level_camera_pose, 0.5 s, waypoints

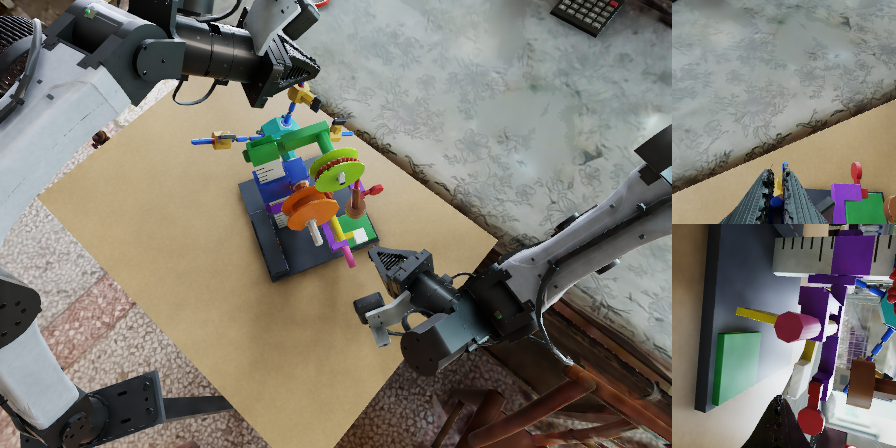R 50 626 199, -64 35 68, -22 -93 28, 0. L -44 432 389, 75 58 31, 39 -2 -92, 8. Camera 709, -2 93 37, 100 2 0
R513656300436535568478407528000 L489608347575558531539498408008

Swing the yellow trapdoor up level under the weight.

R507660305435536567475407526000 L489608347575558531540498408005
